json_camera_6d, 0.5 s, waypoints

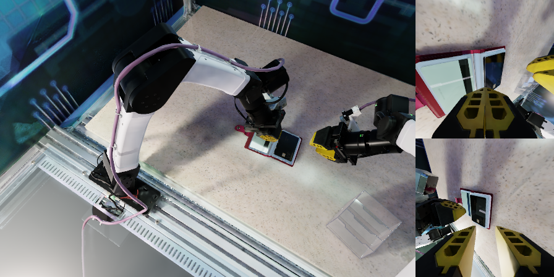R 296 22 725, -61 9 79, 67 58 45, 33. L 189 0 762, 50 64 58, 74 2 -67, 0. Camera 705, 0 -49 -87
{"right": {"position": [0.296, 0.022, 0.725], "rotation": [0.422, -0.807, 0.413, 0.675, 0.584, 0.451], "gripper": 0.033}, "left": {"position": [0.189, 0.000, 0.762], "rotation": [0.444, -0.765, 0.466, 0.740, 0.020, -0.672], "gripper": 0.000}}

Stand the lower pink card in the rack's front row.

{"right": {"position": [0.278, 0.029, 0.743], "rotation": [0.439, -0.778, 0.449, 0.634, 0.623, 0.459], "gripper": 0.034}, "left": {"position": [0.199, 0.007, 0.782], "rotation": [0.420, -0.785, 0.456, 0.756, 0.024, -0.654], "gripper": 0.000}}
